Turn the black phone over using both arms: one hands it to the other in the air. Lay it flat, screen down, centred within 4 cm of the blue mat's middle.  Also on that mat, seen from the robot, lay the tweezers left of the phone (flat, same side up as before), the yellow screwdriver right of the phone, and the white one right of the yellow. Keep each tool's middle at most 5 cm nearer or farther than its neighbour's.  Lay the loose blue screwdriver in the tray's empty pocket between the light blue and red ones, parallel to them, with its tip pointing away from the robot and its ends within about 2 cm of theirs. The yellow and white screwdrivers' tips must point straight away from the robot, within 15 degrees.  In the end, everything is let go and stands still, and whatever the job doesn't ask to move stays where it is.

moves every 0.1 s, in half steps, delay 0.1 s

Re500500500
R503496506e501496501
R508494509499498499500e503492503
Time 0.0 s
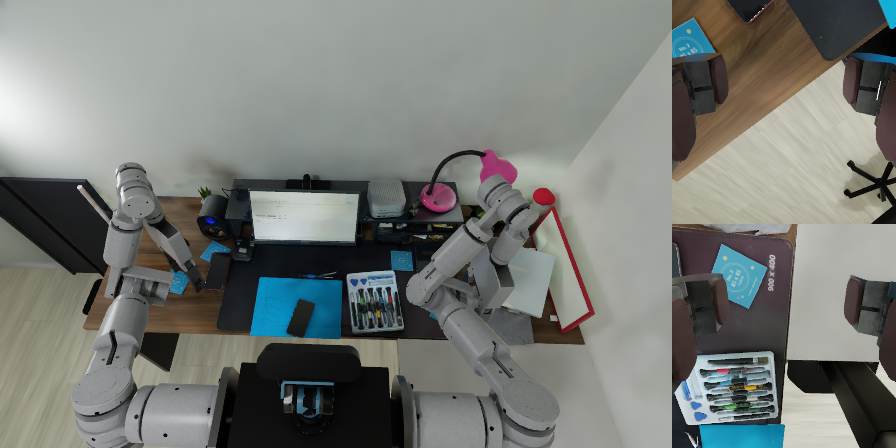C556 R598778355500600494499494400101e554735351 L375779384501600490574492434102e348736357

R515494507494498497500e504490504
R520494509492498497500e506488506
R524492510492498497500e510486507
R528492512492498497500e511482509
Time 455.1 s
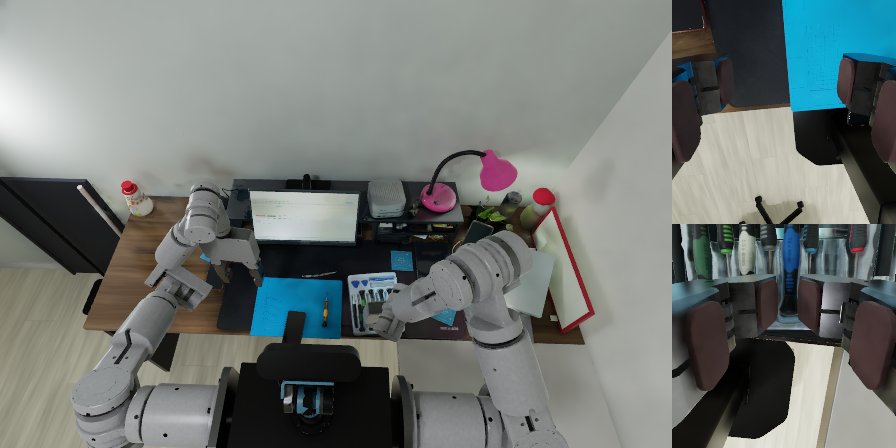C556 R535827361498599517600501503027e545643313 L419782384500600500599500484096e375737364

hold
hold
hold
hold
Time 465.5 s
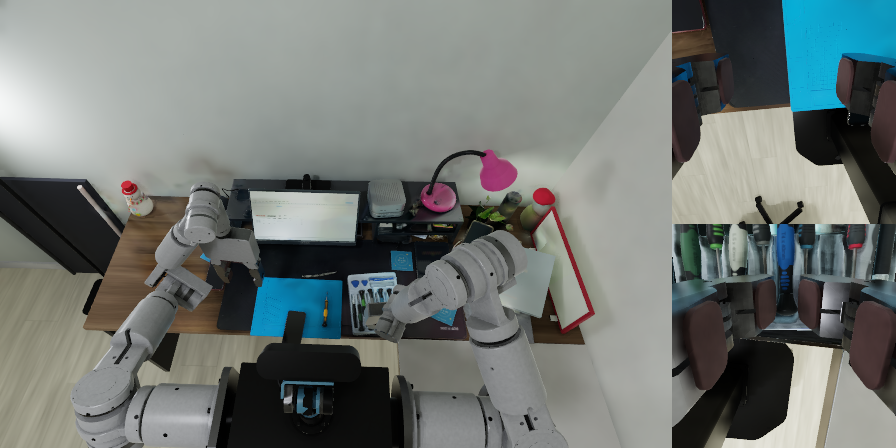C556 R536829361498599517600501503028e543644314 L419782384500600500599500484093e375737364

L500500500500500500506
hold
hold
L500500500500500500507
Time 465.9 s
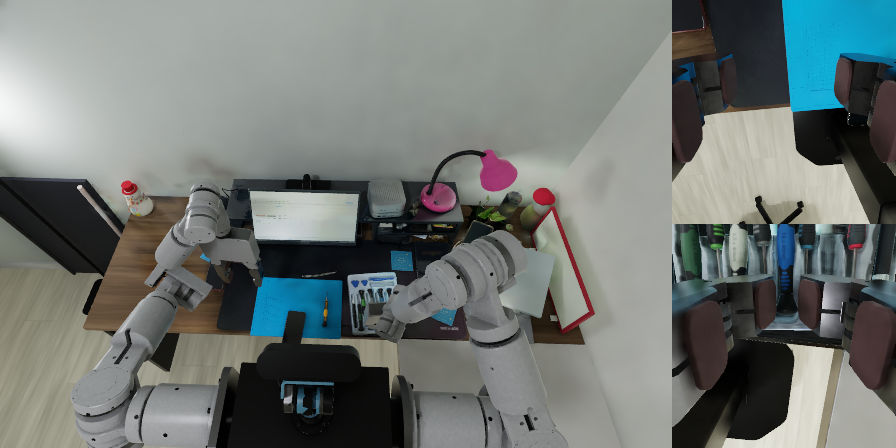C556 R536829361498599517600501503028e543644314 L419782384500600500599500484094e375737364

hold
hold
L500500500500500500506
hold
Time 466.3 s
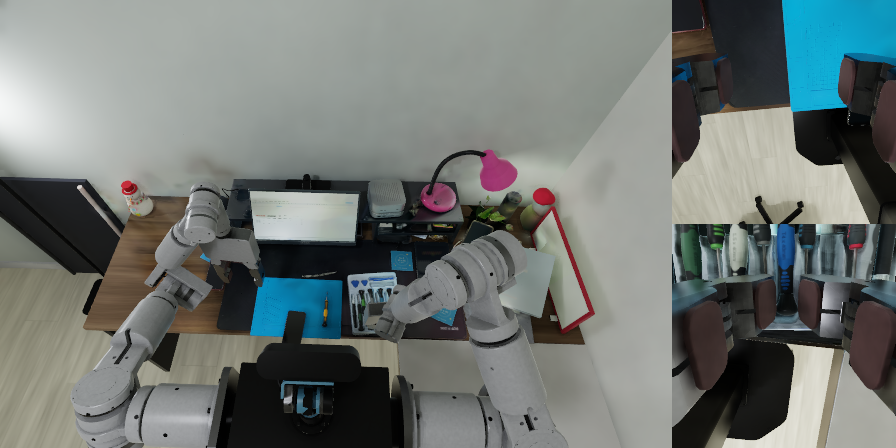C556 R536829361498599517600501503028e543644314 L419782384500600500599500484095e375737364

hold
hold
hold
hold
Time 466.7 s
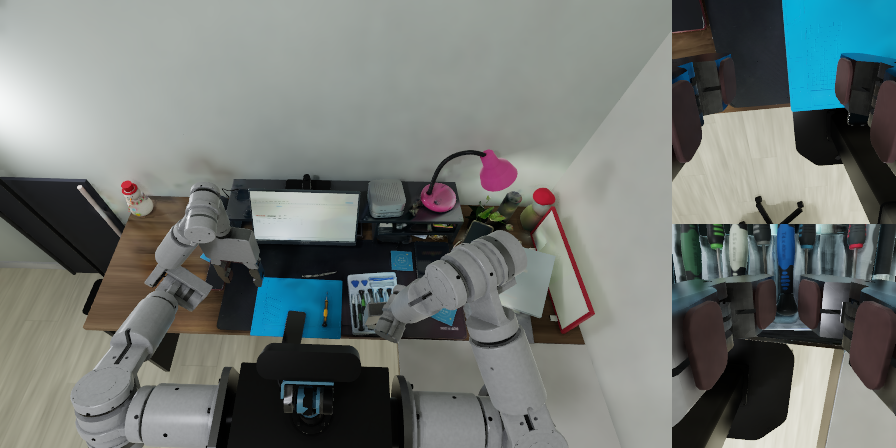C556 R536829361498599517600501503028e543644314 L419782384500600500599500484094e375737364

hold
R500500500500500500490
R499500501500500500490
hold
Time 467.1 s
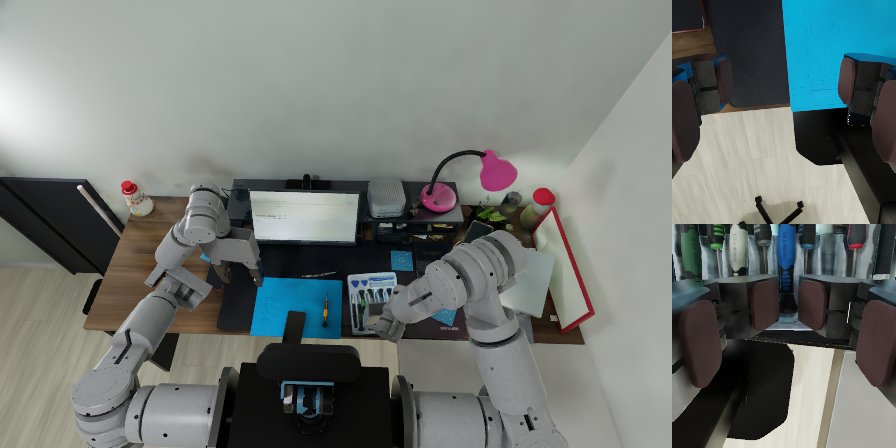C556 R536829361498599517600501503018e543644314 L419782384500600500599500484097e375737364

hold
L500500500500500500505
hold
hold
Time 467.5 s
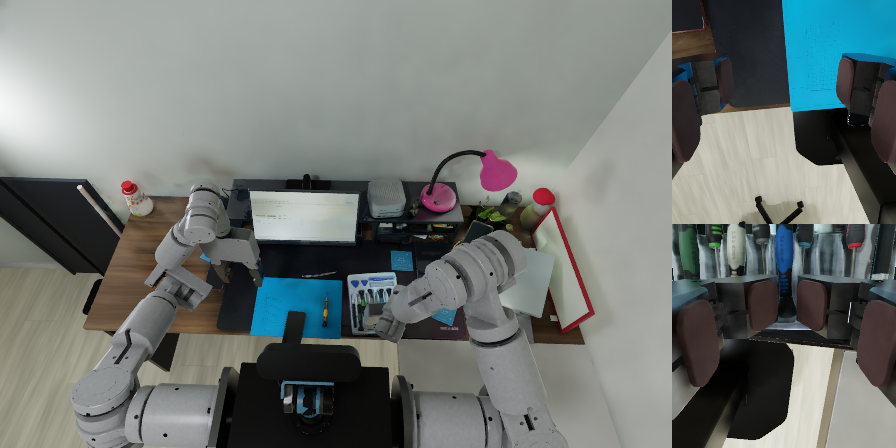C556 R536829361498599517600501503018e543644314 L419782384500600500599500484094e375737364

L500500500500500500506
hold
hold
L500500500500500500507
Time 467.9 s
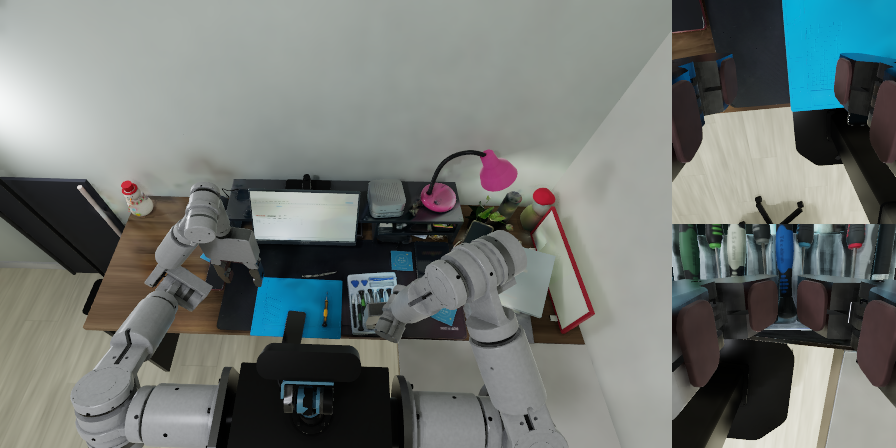C556 R536829361498599517600501503018e543644314 L419782384500600500599500484094e375737364

hold
hold
L500500500500500500505
hold
